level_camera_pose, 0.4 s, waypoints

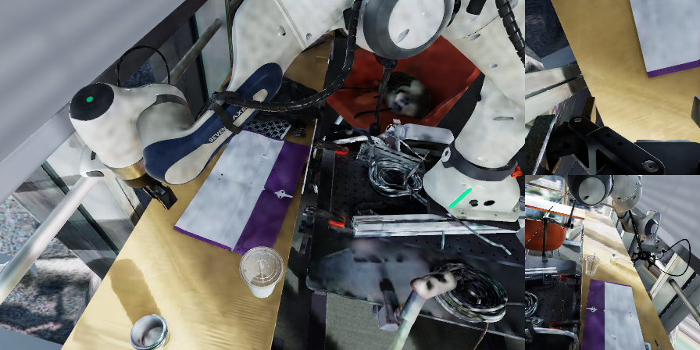R -269 586 438, -5 97 22, 80 17 -58, 89. Camera 753, 0 76 65, 100 0 0
R433646359495597522580517442089

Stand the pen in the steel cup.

R440656398498596529590514459089
